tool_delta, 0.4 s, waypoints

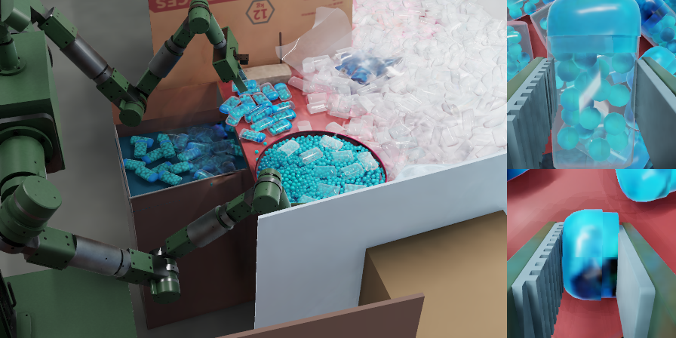R 128 1445 1241, 33 94 -12, -35 1 -94, 21. L -32 1375 1893, 40 92 5, -2 6 -100, 34. Camera 1461, 0 67 74, 100 0 0

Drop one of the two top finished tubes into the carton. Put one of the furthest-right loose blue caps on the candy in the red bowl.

R500500499500500500488 L491503482504506501476
